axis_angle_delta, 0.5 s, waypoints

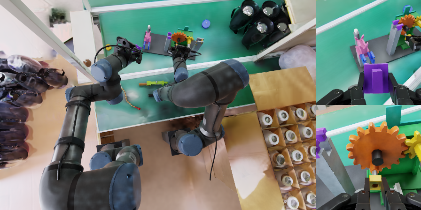R 627 -311 98, 85 -19 -50, -30 -94 -14, 18. L 548 -35 262, 58 -49 -65, -64 -76 0, 34. Camera 140 -14 994, 13 -11 -99, -18 -98 8

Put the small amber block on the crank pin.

right position: 0.5 -0.2 0.0; rotation: -0.02 0.01 1.00 0.6; gripper: 0.0
left position: 0.0 0.0 0.0; gripper: 0.0
